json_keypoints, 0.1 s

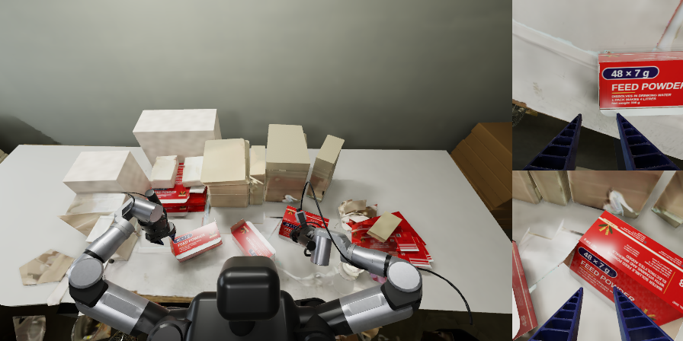R 399 -252 165, 63 14 -76, 25 -97 4, 39. L 354 362 177, -1 -1 -100, 39 -92 1, 45. Camera -59 -42 1184, 63 -1 -77, -3 -100 0
{"right": {"points": [323.1, -268.3, 256.2, 391.8, -223.5, 163.8, 406.6, -280.6, 166.0]}, "left": {"points": [354.5, 362.8, 296.6, 366.4, 331.7, 176.9, 341.3, 391.5, 176.4]}}

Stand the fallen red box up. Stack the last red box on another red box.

{"right": {"points": [311.1, -306.1, 241.9, 389.7, -271.8, 152.0, 393.1, -336.3, 153.6]}, "left": {"points": [354.4, 362.5, 296.7, 366.0, 331.7, 176.9, 341.1, 391.2, 176.6]}}
